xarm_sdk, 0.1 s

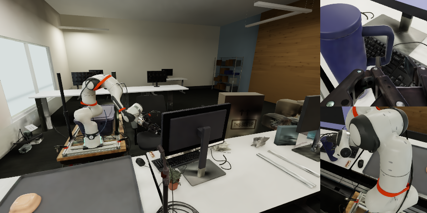R 326 594 229, 54 70 -46, 79 -62 -2, 39. Camera 1455 274 813, -92 26 -28, 27 96 0
arm.set_servo_cartesian([325.5, 593.7, 229.3, -177.5, -62.7, 49.5])
arm.set_gripper_position(390)

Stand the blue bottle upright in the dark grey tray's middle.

arm.set_servo_cartesian([334.7, 600.3, 225.3, -180.8, -62.7, 52.9])
arm.set_gripper_position(387)
